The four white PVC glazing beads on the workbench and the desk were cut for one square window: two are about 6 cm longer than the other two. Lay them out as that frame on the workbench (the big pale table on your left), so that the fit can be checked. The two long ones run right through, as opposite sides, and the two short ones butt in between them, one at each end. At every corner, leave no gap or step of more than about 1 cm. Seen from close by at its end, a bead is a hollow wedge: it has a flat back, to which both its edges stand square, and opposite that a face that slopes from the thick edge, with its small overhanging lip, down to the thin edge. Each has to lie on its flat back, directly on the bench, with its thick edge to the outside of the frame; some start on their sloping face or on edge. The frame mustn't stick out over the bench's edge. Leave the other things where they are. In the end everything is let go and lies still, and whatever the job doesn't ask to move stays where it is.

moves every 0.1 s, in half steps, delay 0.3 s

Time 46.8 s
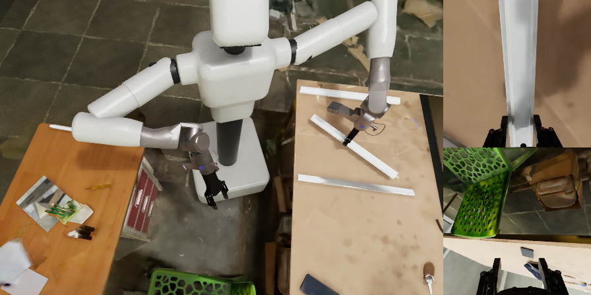C566 R503747308532572438564532570053e406677354 L645770381507600498571496570035e637661451

hold
hold
hold
hold
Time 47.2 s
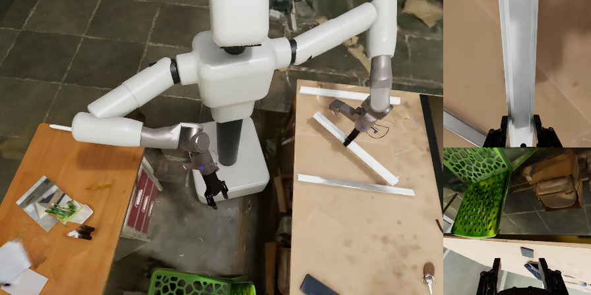C566 R503747308532572438564532570053e406677354 L642765377509600498576494565035e638662450

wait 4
L493504495500502502490e502506498
L477516478495506507490e507522495
L453530453488512512490e514542488
L425542432483520517490e518562477
L394546410478528521490e521578463
L366542395476534522490e520586445
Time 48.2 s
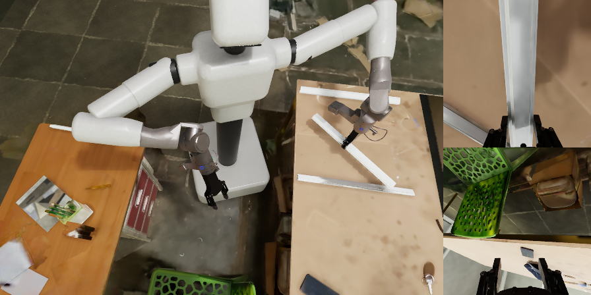C566 R503747308532572438564532570054e406677354 L638767372504600493579501562035e639667448

L340532383474542524490e515588425
L316516379470550523490e508582406
L300502390470558521490e498572392
L289488406471564517490e489558378
